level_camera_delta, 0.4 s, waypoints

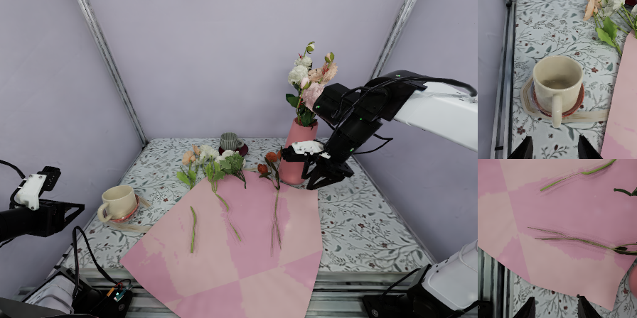R 175 334 309, -40 92 -3, -3 2 100, 37. L -443 388 271, 13 64 76, 99 -1 -16, 38. Camera 579, -1 64 77, 100 1 0

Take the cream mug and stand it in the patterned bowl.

R501499499500499500501 L498497500501500501501
